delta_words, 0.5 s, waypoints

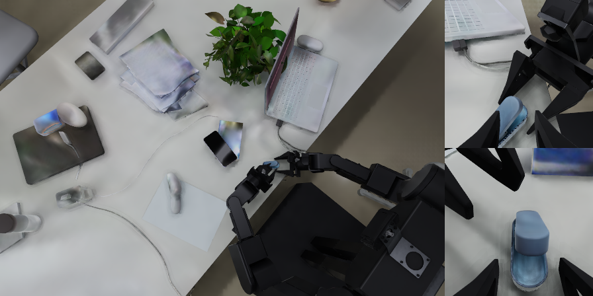R 233 1227 242, -89 46 3, 3 -1 100, 52. L 200 1165 217, 68 39 62, 69 -5 -72, 29. Camera 1244, 0 97 25, 100 0 0

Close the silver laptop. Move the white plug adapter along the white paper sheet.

R right 30 up 20 away 5 tipnear 1 tipright 1 close 38 L left 84 up 24 near 29 tipnear 3 ccw 10 tipleft 3 open 61
